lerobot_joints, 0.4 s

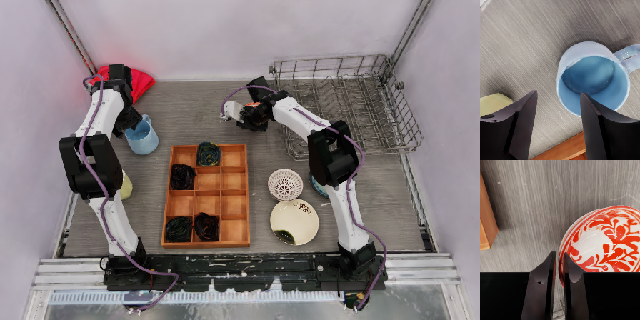R joints 27 133 110 -40 -14 -58, 478 -37 57, 29 43 -86, 96 -7 29, 6. L joints 4 115 100 -56 -24 -41, 429 387 124, 24 43 -87, 77 -63 -10, 45. Camera -170 -5 965, 49 1 -87, -1 -100 -2
{"right_j1.pos": 27.4, "right_j2.pos": 132.7, "right_j3.pos": 109.9, "right_j4.pos": -39.7, "right_j5.pos": -13.5, "right_j6.pos": -58.4, "right_grip.pos": 7, "left_j1.pos": 4.0, "left_j2.pos": 115.4, "left_j3.pos": 99.9, "left_j4.pos": -56.3, "left_j5.pos": -23.8, "left_j6.pos": -40.5, "left_grip.pos": 53}

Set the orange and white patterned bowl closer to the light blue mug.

{"right_j1.pos": 28.0, "right_j2.pos": 132.9, "right_j3.pos": 108.9, "right_j4.pos": -35.7, "right_j5.pos": -16.1, "right_j6.pos": -59.5, "right_grip.pos": 0, "left_j1.pos": 4.0, "left_j2.pos": 115.4, "left_j3.pos": 99.9, "left_j4.pos": -56.3, "left_j5.pos": -23.8, "left_j6.pos": -40.5, "left_grip.pos": 52}
